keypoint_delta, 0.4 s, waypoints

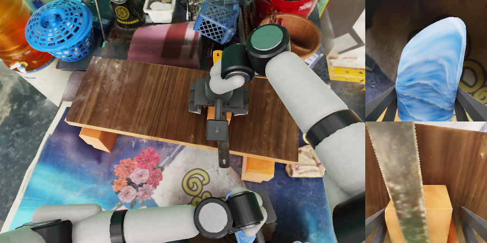R 37 570 275, 0 100 0, -100 0 10, 82. L 90 681 42, -3 100 -1, -97 -3 -25, 61. Camera 727, -8 91 40, 100 8 0

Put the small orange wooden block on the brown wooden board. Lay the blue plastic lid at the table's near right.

R500480500501502499492499499 L520529504545503513466498494
